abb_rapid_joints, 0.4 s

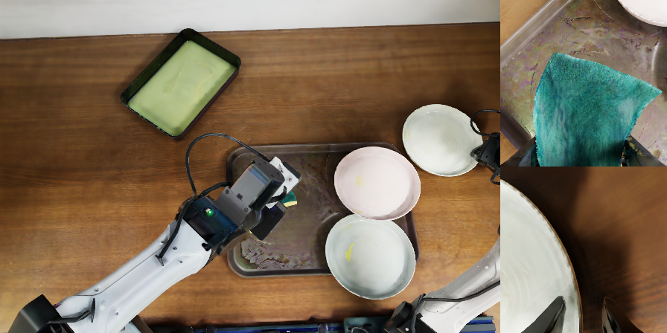R joints -42 122 81 -34 -19 -5, 373 -508 18, 41 8 -91, -48 -83 -29, 25. L joints -46 81 54 -30 -1 1, 251 -8 135, 40 -38 -84, -71 -70 -2, 45. Camera 28 32 898, 36 -1 -93, -4 -100 0
T_ROB_R: MoveAbsJ [-42.2,122.5,81.1,-33.6,-19.5,-5.0], vmax, fine, tool0;
T_ROB_R: g_MoveTo 24.6;
T_ROB_L: MoveAbsJ [-45.9,81.0,54.4,-29.7,-1.4,1.2], vmax, fine, tool0;
T_ROB_L: g_MoveTo 44.8;

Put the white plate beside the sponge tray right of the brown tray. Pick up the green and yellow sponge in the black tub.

T_ROB_R: MoveAbsJ [-42.9,120.5,86.0,-40.6,-19.6,-6.0], vmax, fine, tool0;
T_ROB_R: g_MoveTo 25.4;
T_ROB_L: g_MoveTo 29.5;
